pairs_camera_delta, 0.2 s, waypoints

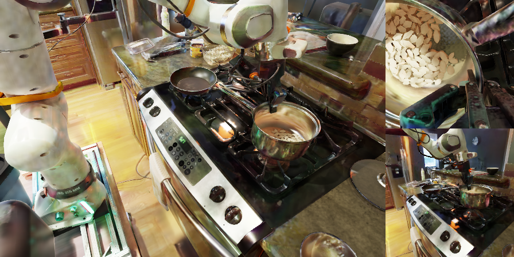R 249 -62 705, 23 80 55, -16 -53 83, 7. Camera 802, 0 -73 -68

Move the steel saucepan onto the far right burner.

position x=+2 y=+0 z=+1 rotation rx=+0.1 ry=+0.0 rz=-0.4 grip=-7
